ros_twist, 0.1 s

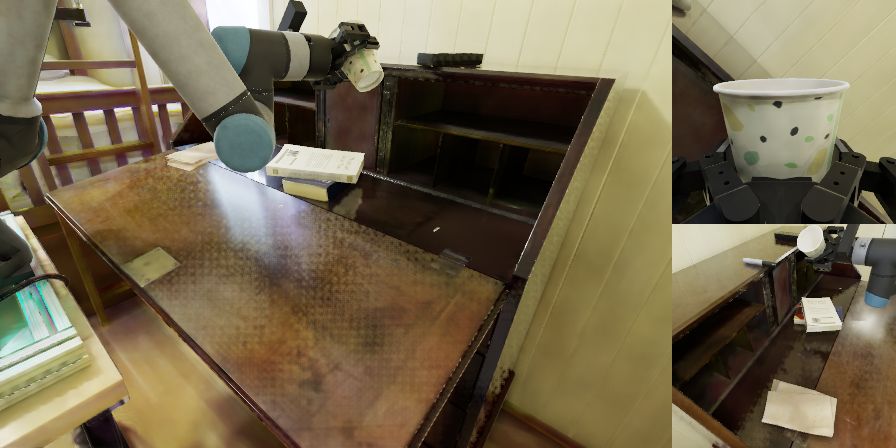R 661 -185 261, 99 -13 -5, -6 -69 73, 74. Camera 70 -665 294, 65 59 -47, 68 -73 2

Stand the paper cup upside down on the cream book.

twist: {linear: {x: -0.059, y: -0.063, z: -0.129}, angular: {x: -0.87, y: 0.19, z: 0.05}}
gripper: {position: 0.075}
